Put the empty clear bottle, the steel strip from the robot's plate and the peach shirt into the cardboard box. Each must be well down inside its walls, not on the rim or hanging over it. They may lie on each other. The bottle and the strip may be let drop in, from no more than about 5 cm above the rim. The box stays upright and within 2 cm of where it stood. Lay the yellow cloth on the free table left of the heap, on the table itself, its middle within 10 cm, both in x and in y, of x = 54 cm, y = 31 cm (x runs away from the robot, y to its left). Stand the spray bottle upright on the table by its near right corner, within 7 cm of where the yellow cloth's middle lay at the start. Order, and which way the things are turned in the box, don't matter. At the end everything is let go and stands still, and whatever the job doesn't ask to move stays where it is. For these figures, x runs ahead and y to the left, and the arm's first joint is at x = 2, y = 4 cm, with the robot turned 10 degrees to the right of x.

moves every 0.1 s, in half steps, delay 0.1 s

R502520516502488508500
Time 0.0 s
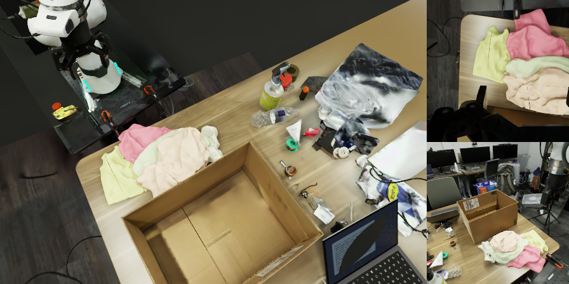C563 R410655380492599487577514562083e344596485

R504540532503474514500
R504560550505462521491
R502570559506456525491
R499572562507454529488
R495572561505452530495
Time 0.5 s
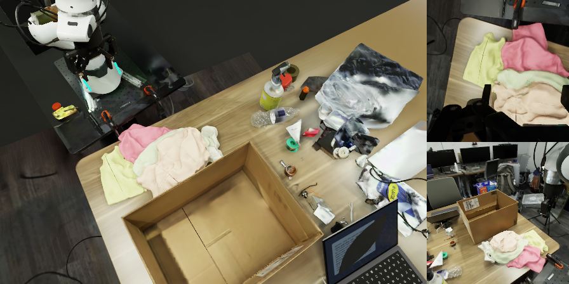C563 R413663387486598489564517575074e342596484

R493570562505452530492
R492570560505450530500
R492570560505450530491
R492570558505450530495
R494570557505450530491
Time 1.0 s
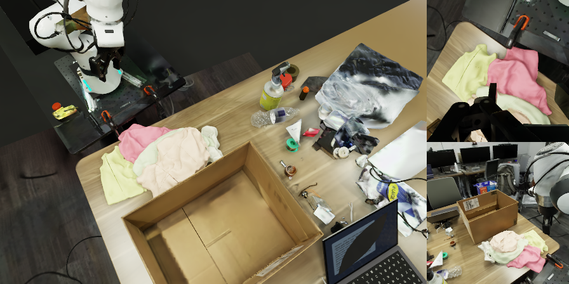C563 R414677399473596488536521591062e339595480

R495570555505450530495
R497570552505450528492
R500570551505450528495
R504572549504450526492
R506574550506450525495
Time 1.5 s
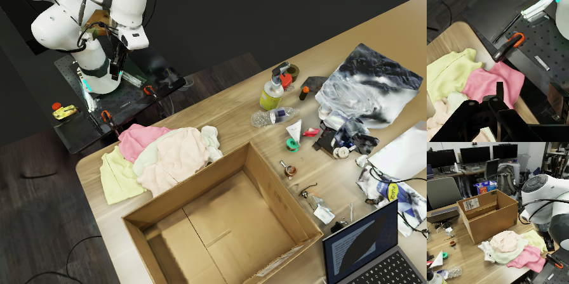C563 R414689410461590483504520598049e338593474

R507576552506450525491
R507578552509452527494
R505580552509454527489
R504584550510454524493
R499588548510458524489
